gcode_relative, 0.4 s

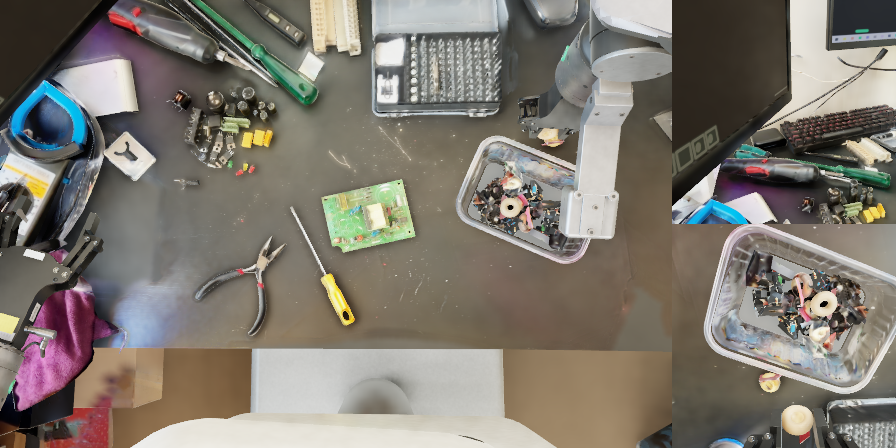R 368 -191 103, -1 0 -100, 8 100 0, 23. L 261 332 155, 93 -24 -27, -25 -97 -1, 70. Camera 152 -4 855, 15 6 -99, 1 -100 -6

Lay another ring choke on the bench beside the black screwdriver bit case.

T1 G91 G1 X50.8 Y-15.5 Z-47.7 A0.3 B-0.5 C2.9 S15.2
